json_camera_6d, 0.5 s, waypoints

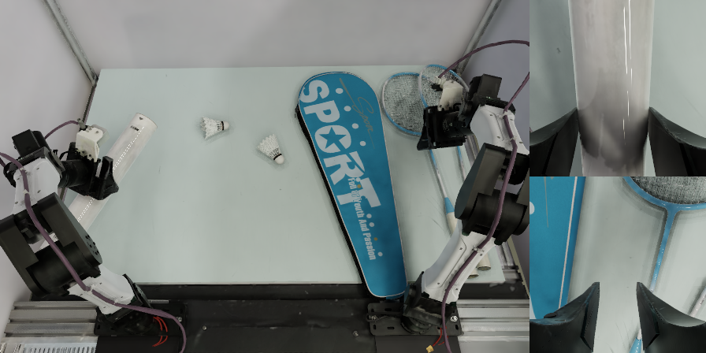R 418 -85 1033, -22 -1 97, 97 -12 22, 37. L -395 11 990, 34 -12 93, 89 37 -27, 63. Camera 947, -2 -51 -86
{"right": {"position": [0.418, -0.085, 1.033], "rotation": [-0.117, -0.992, -0.037, 0.967, -0.122, 0.222], "gripper": 0.037}, "left": {"position": [-0.395, 0.011, 0.990], "rotation": [0.312, -0.921, -0.231, 0.888, 0.370, -0.275], "gripper": 0.063}}

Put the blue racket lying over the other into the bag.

{"right": {"position": [0.485, -0.043, 1.027], "rotation": [0.005, -0.988, 0.156, 0.994, 0.021, 0.104], "gripper": 0.036}, "left": {"position": [-0.447, 0.029, 1.004], "rotation": [0.149, -0.982, -0.113, 0.977, 0.164, -0.139], "gripper": 0.048}}
